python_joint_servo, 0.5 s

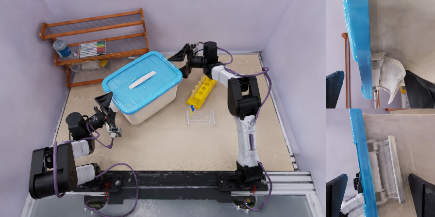R joints 12 136 103 13 -59 72, 521 -24 163, 28 94 -19, -5 -18 -98, 87. L joints 12 72 9 59 60 92, 315 239 169, 67 -74 -5, -6 1 -100, 87. Camera -143 6 898, 50 2 -87, 0 -100 -2
right.servo_j([0.217, 2.378, 1.797, 0.227, -1.037, 1.253])
right.gripper.move(0.087)
left.servo_j([0.216, 1.260, 0.155, 1.024, 1.041, 1.611])
left.gripper.move(0.087)

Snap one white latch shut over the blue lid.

right.servo_j([0.217, 2.378, 1.797, 0.225, -1.037, 1.253])
right.gripper.move(0.088)
left.servo_j([0.278, 1.105, 0.195, 0.839, 1.094, 1.611])
left.gripper.move(0.088)
